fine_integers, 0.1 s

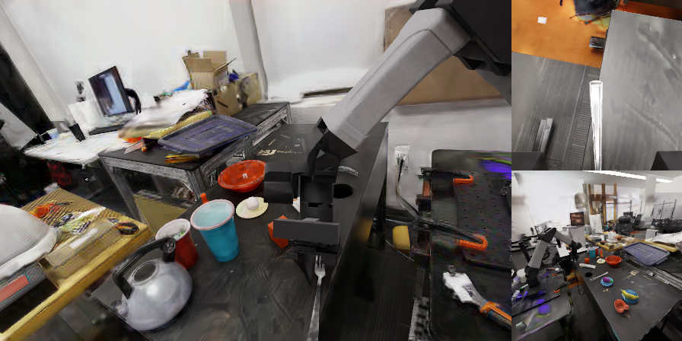R 366 267 20, -10 58 -81, 98 19 2, 29. Camera 229 544 439, 55 -69 -47, -83 -51 -22
36634,26737,1975,-16564,-20183,-5602,2887

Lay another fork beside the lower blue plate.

36827,26952,981,-16625,-20098,-5298,2966
